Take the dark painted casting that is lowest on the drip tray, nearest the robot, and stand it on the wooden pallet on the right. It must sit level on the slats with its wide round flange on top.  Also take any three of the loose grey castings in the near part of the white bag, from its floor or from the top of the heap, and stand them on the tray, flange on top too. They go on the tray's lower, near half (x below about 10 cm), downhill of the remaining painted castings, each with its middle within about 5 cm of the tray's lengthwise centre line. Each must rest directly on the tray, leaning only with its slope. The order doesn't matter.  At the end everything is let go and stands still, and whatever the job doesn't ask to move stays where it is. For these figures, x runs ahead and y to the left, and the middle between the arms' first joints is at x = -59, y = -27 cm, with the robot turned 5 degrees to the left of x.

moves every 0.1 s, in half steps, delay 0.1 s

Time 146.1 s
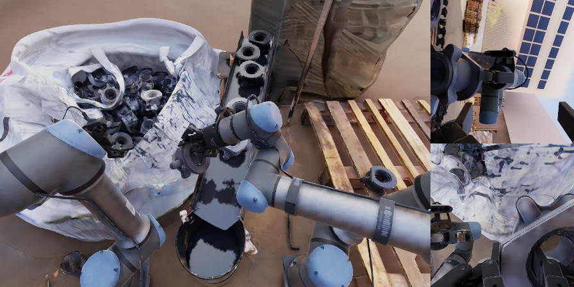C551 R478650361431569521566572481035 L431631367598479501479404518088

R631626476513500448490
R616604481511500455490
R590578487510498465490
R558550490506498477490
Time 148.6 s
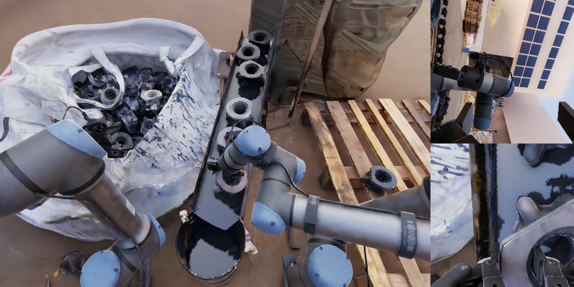C551 R500679359472592526593533483035 L431631367598479501479404518088

R491512505496502487490
R491512505497502484490
R493510504498502486490
R493510504498502488490
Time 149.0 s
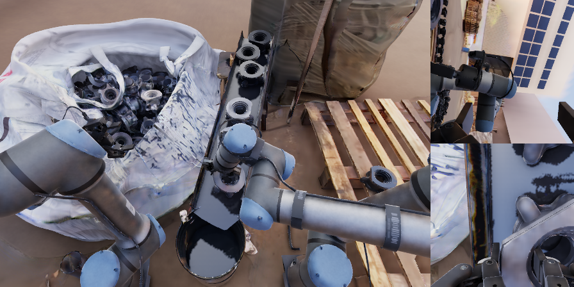C551 R498682360482595524595523480035 L431631367598479501479404518088

R493508504496502489490
R491510505496504487490
R493510504496504487490
R495508504498502488490
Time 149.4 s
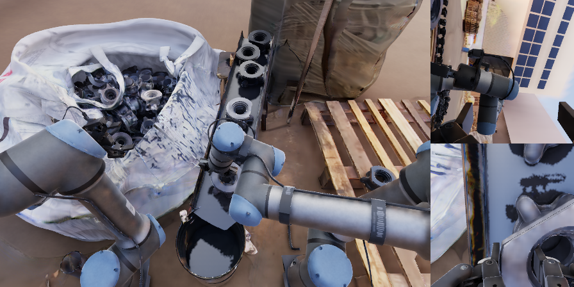C551 R497683361488597522596516479035 L431631367598479501479404518088

R495506504499502490490
R497504503498502492490
R497504503498502492490
R498504501498500492490
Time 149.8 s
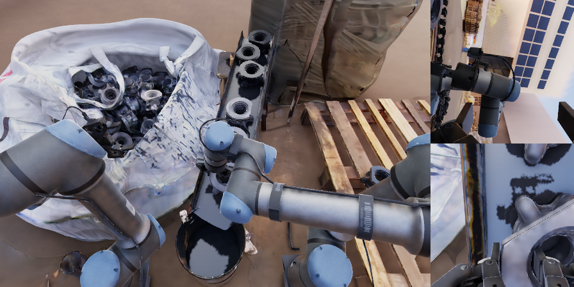C551 R496685361495598521597510477035 L431631367598479501479404518088

R496506501500500492490
R496504501498502494490
R497504503498502494490
R499504503
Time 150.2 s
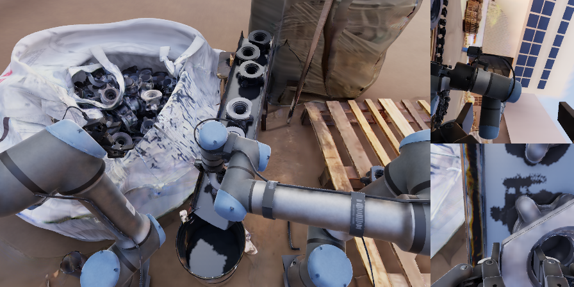C551 R495686362499598520597506476035 L431631367598479501479404518088

R501504502498500494490
R501504502500502494490
R499506503500502492490
R499506503500502494490
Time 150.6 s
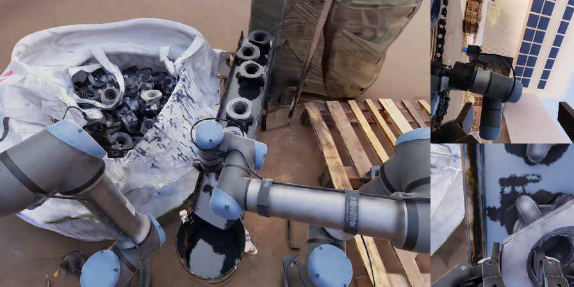C551 R495686362502598520597503476035 L431631367598479501479404518088

R499506503498500494490
R501504502498500494490
R501506502498500494490
R501506502498502494490
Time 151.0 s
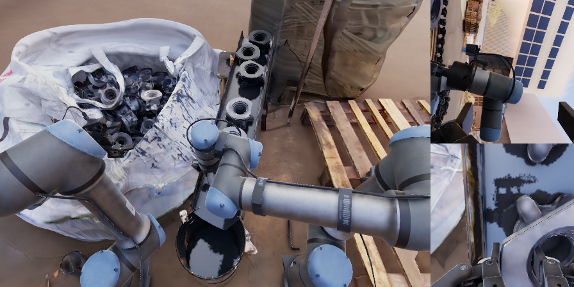C551 R494687362504598519597500476035 L431631367598479501479404518088

R501504502
hold
R500500500
hold
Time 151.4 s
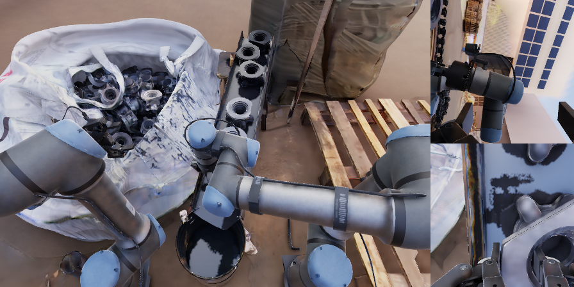C551 R494687362506598518597499475035 L431631367598479501479404518088

hold
hold
hold
R502500499500500500519
R502500499500500500519
